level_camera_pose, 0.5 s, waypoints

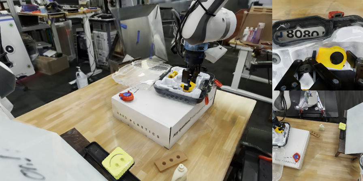R 229 375 688, -1 100 0, -63 -1 -78, 66. Camera 538, -1 50 87, 100 3 0
R557594422499600500437499422066

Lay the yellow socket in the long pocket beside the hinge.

R555584432500600500445500417025
